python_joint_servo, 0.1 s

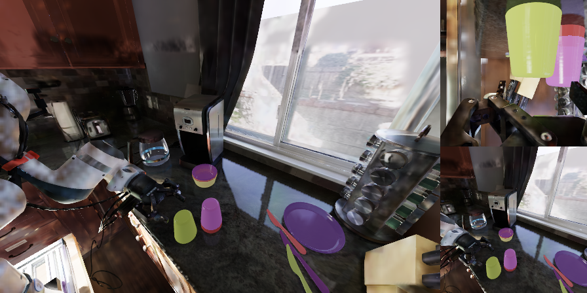R joints -62 -34 87 -163 -59 135 147, 369 -101 98, 28 -90 -34, 96 29 0, 81. Camera 218 -415 504, 67 57 -48, 65 -76 0
arm.servo_j([-1.087, -0.587, 1.515, -2.840, -1.029, 2.361, 2.571])
arm.gripper.move(0.081)

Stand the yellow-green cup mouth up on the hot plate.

arm.servo_j([-1.346, -0.611, 1.766, -2.760, -0.989, 2.319, 2.640])
